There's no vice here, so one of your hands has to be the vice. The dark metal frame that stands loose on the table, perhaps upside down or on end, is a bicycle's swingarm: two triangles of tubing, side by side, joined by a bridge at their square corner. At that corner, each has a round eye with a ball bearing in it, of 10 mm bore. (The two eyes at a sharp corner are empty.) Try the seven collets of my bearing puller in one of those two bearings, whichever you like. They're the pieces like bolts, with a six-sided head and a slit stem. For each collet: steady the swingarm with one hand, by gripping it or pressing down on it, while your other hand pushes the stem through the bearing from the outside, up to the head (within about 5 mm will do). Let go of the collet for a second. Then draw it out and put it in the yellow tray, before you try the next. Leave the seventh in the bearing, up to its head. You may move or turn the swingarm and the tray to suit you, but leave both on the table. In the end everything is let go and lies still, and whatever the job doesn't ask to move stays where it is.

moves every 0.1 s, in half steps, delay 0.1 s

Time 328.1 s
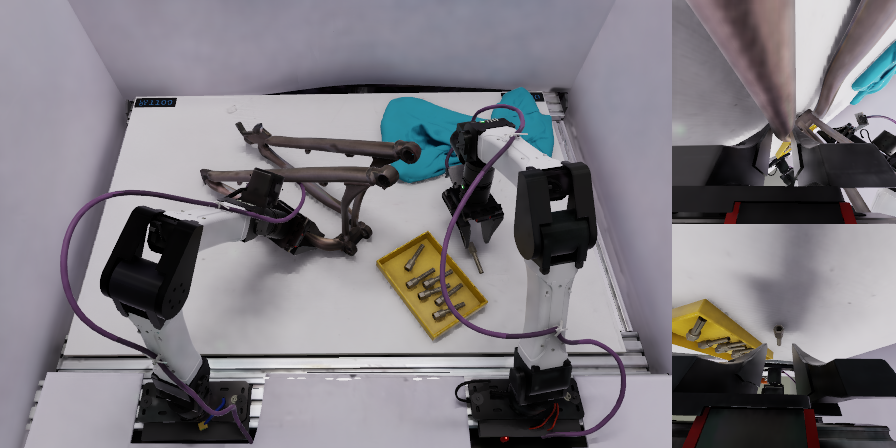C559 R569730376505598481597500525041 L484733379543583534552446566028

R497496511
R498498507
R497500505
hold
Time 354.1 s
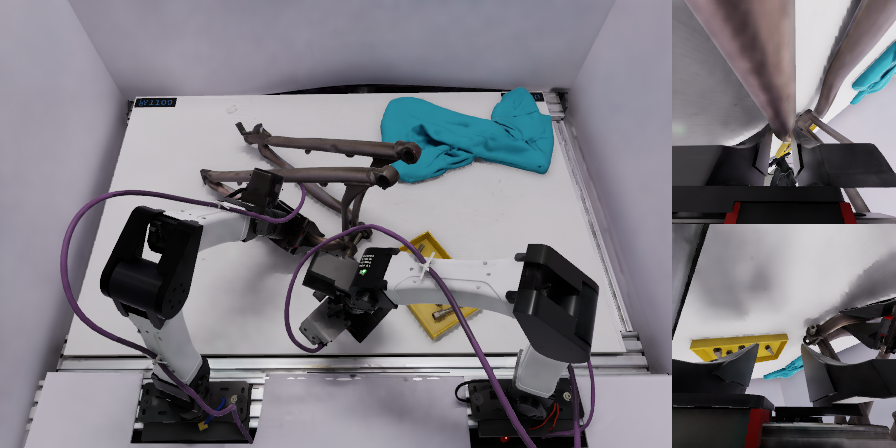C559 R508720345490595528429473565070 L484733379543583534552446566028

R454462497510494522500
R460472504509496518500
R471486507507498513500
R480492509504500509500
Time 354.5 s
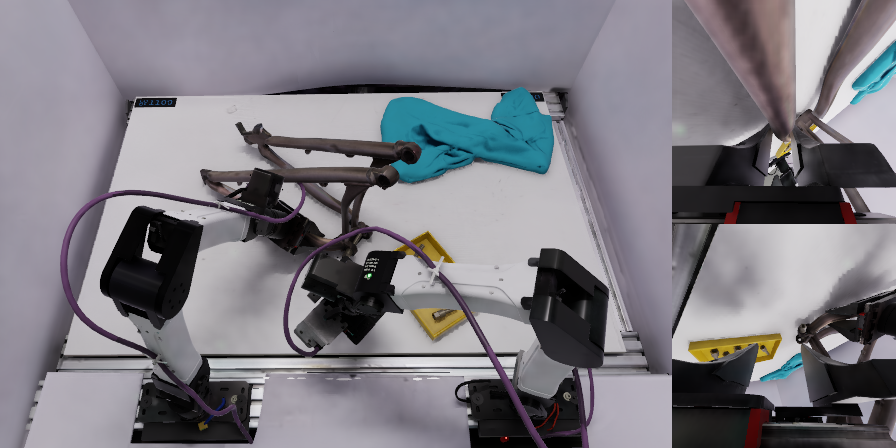C559 R505716343482593531429466562070 L484733379543583534552446566028

R487496505
R493498504
hold
hold
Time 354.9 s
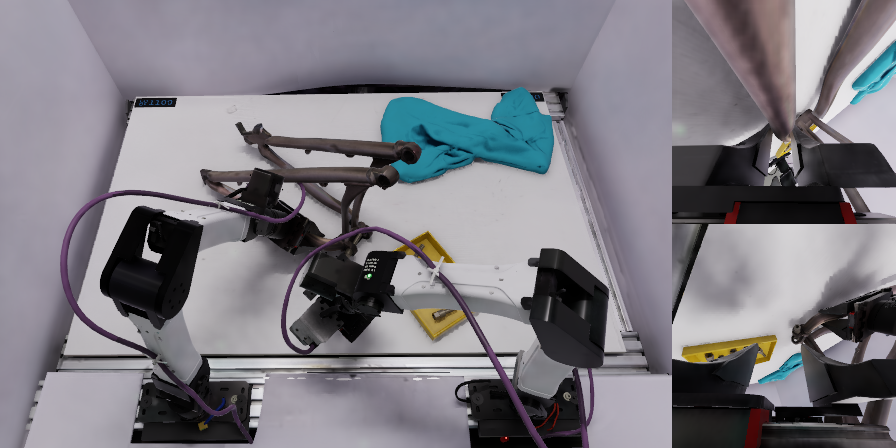C559 R502716344479592533430462561070 L484733379543583534552446566028

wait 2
L500500500502500501515
L500500500502500500515
L500500500502500500514
L502502491
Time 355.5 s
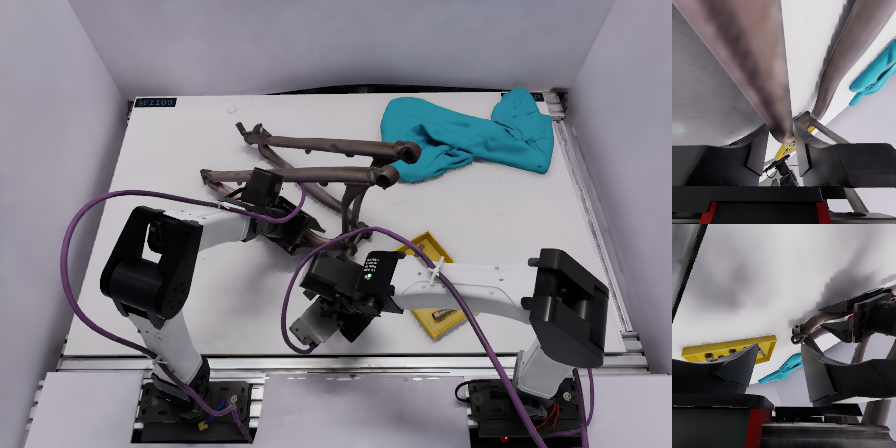C559 R502716344479592533430462561070 L484733381542583537552445565041

L502506483494504500500
L503506481492504500500
L501506481492504500500
L501502479492500500500
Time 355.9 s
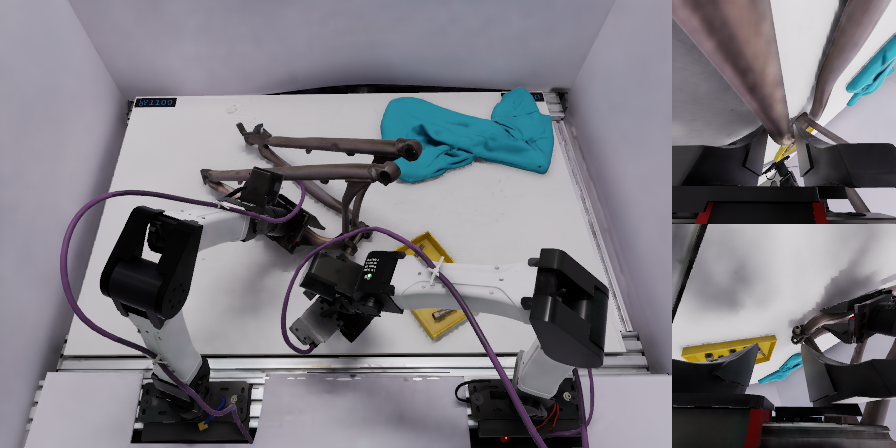C559 R502716344479592533430462561070 L484733382542582538551444565042

L498496476491498498500
L497486472493494498500
L494482469491492498500
L491480463489486497500
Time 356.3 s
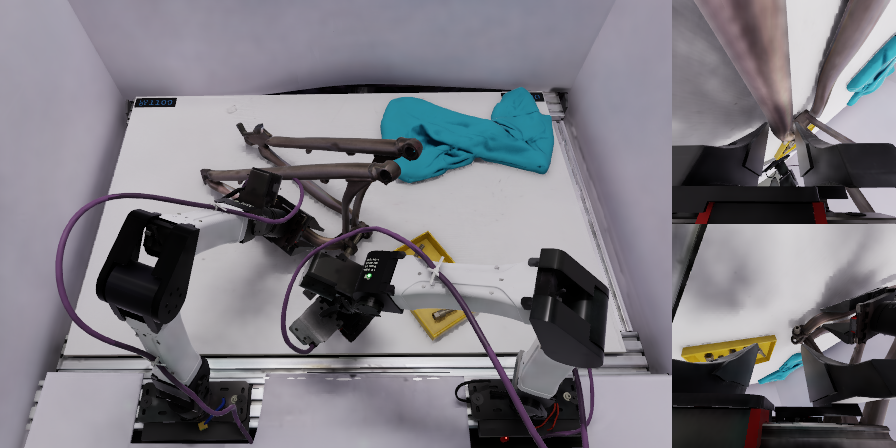C559 R502715344478592533431462561070 L483731380542583538551444566042

L488480460489482497500
L482480453485478498500
L479476452485476498500
L474470455485480500508
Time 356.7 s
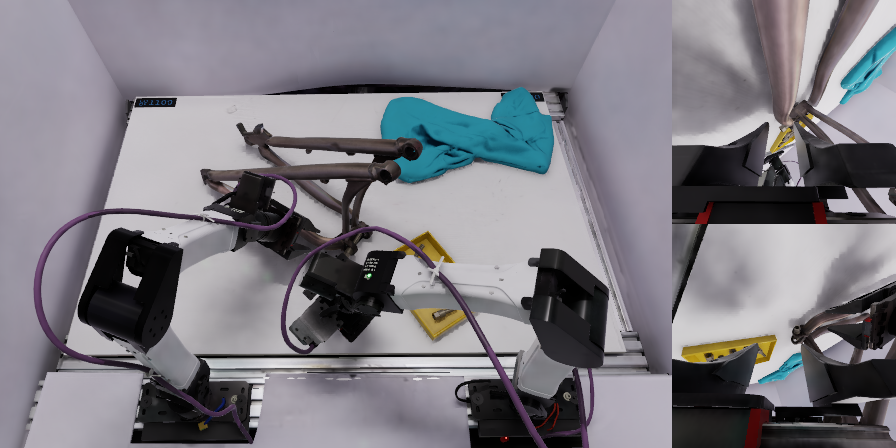C559 R502715344479592533430462561070 L481725375542582539544444570042

L468472455488486501508
L464478456488490503516
L461484454487494505511
L460490458487494505514
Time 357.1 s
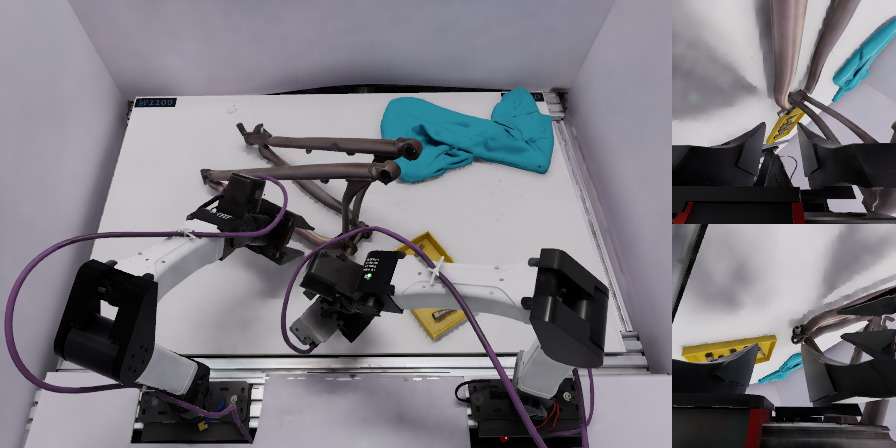C559 R502715344479592533430462561070 L478717370541581542539443572055

L465494461487496505507
L473502468489498505509
L480508470489502505505
L486514477489502505500
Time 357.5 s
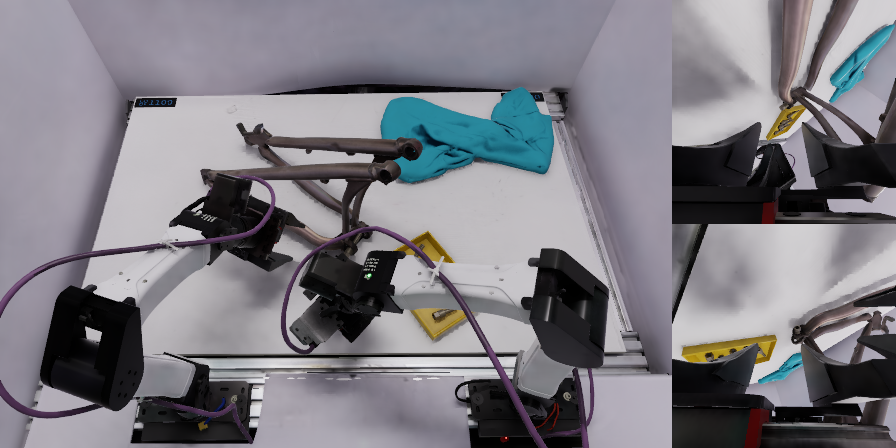C559 R502715344479592533430462561070 L474713367540582542537444574068

L491518482489502505500
L496516484490502502500
L497514488492502502500
L498512490494502501500
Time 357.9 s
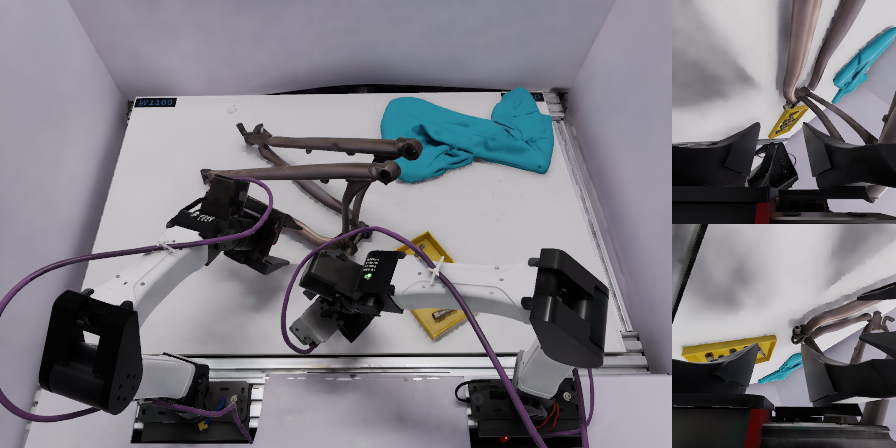C559 R502715344479592533430462561070 L473713366539583540537446575070

L498512490494502501500
L498512492
L499510494
L499510494
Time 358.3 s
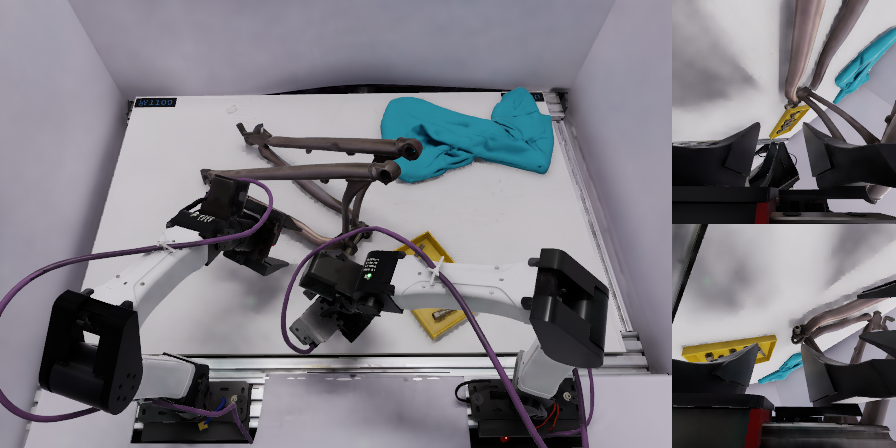C559 R502715344479592533430462561070 L472714365538584539538447576070

L501508496
L501508498
L502504500
hold
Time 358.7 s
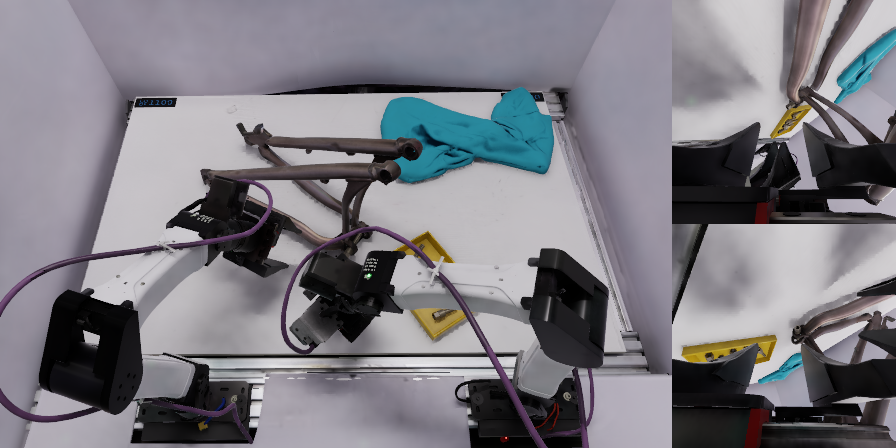C559 R502716344479592533430462561070 L472714364538584538538448576070

hold
hold
hold
hold
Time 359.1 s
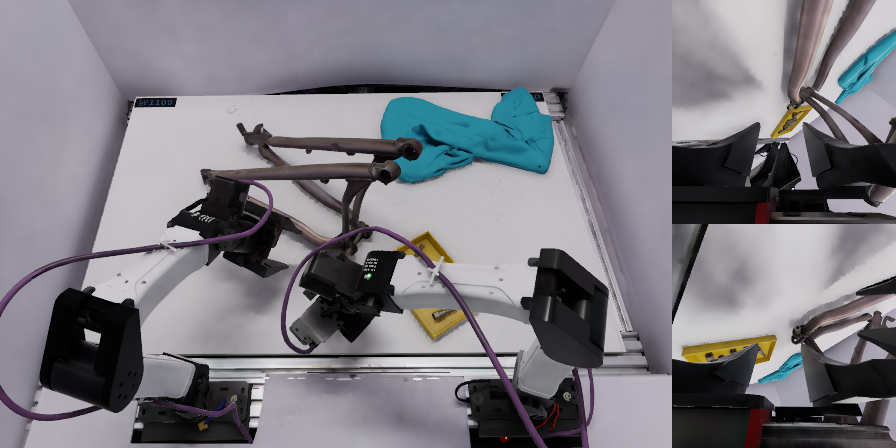C559 R502716344479592533430462561070 L472715364538584538538448576070

hold
hold
hold
hold
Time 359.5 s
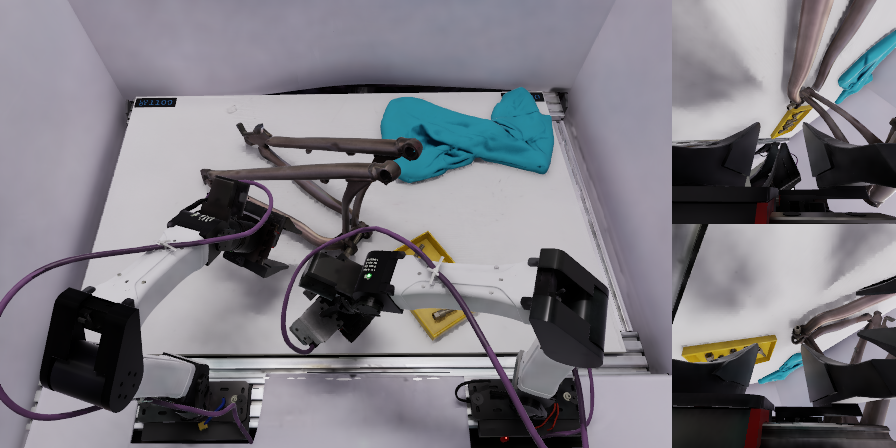C559 R502716344479592533430462561070 L472715364538584538538448576070

hold
hold
hold
hold
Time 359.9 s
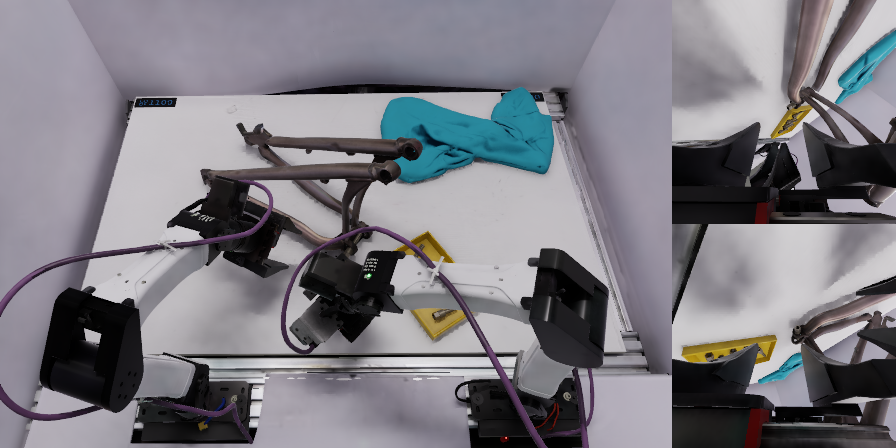C559 R502716344479592533430462561070 L472715364538584538538448576070

hold
hold
hold
hold
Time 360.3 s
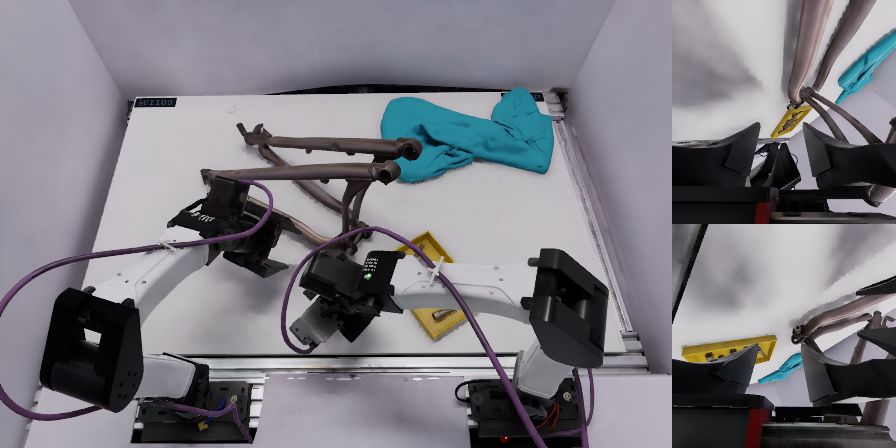C559 R502716344479592533430462561070 L472715364538584538538448577070

done
